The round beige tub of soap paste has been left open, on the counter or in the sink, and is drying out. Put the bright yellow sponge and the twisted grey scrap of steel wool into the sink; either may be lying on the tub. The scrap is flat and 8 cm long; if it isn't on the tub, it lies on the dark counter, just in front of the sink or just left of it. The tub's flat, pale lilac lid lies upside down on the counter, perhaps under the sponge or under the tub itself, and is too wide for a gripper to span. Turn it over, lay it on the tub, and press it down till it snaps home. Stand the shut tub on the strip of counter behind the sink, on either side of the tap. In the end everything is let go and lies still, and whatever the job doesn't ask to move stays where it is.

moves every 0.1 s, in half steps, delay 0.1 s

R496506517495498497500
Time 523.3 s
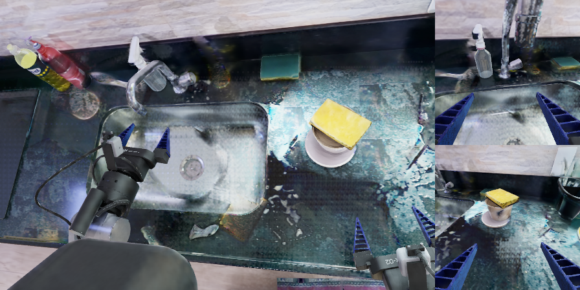C565 R532685274484529594598498517104e538623156 L401684336522525594597497478103e377679206

R493514533492496495500
R482524569483488489500
R478538598475484484500
R472526610474482481500
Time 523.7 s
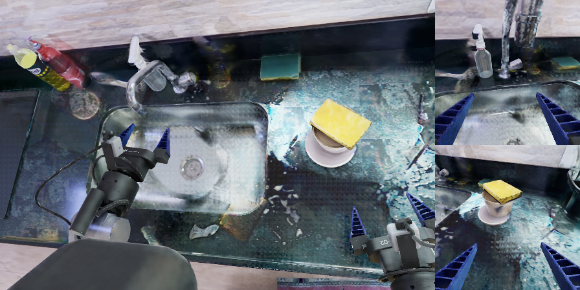C565 R531692287481543588597492524104e551622170 L401684336522525594597497478103e377679206

R473520609474484481500
R472492599478484479500
R478470590481486478500
R477436578486488477500
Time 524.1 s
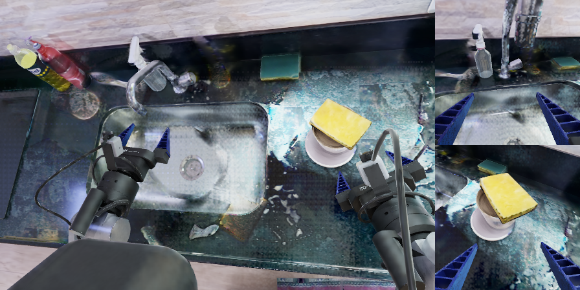C565 R525692307480561577592486536104e569615203 L401684336522525594597497478103e377679206

R482410569492490476500
R477400559492488479500
R477398554490488482500
R486426544480482487500
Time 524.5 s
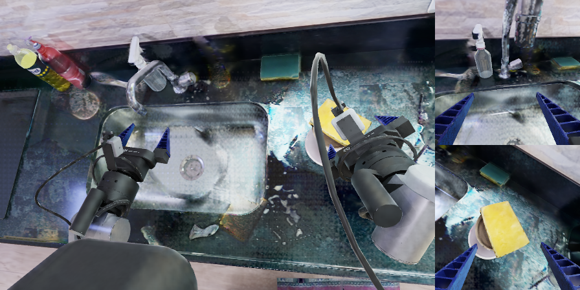C565 R522675319485571569586475545104e569607222 L401684336522525594597497478103e377679206

R488454533468474494500
R499488521458470499500
R503508514453468503500
R506516509462478504500
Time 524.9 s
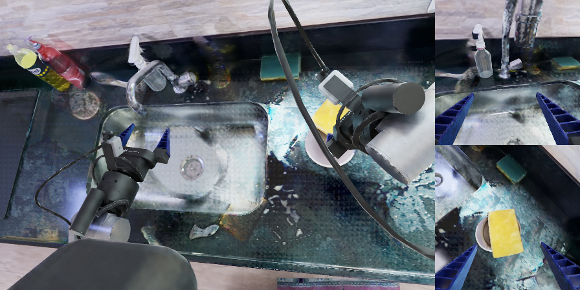C565 R520672321474588539571491569104e566612236 L401684336522525594597497478103e377679206

R503508507476488504500
R501504503488494500500
hold
hold
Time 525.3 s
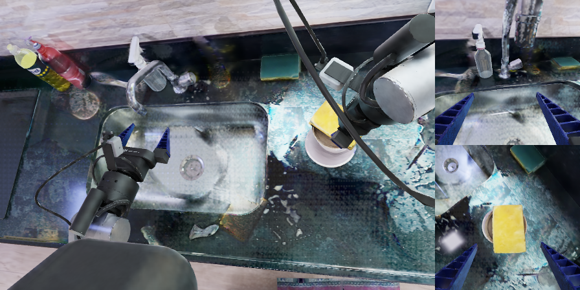C565 R520673322471592528568499574104e562616246 L401684336522525594597497478103e377679206

hold
hold
R499510502
R498522503
R491544506
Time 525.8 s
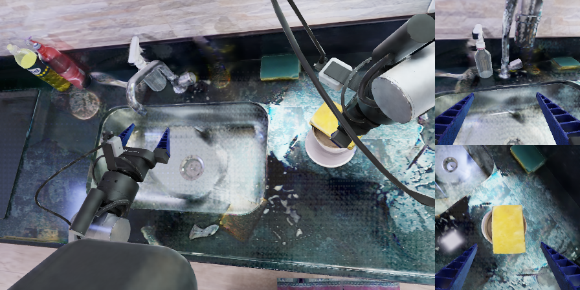C565 R520675323471592528567499574104e562618246 L401684336522525594597497478103e377679206

R489562510
R487562509
R488556507
R492538505
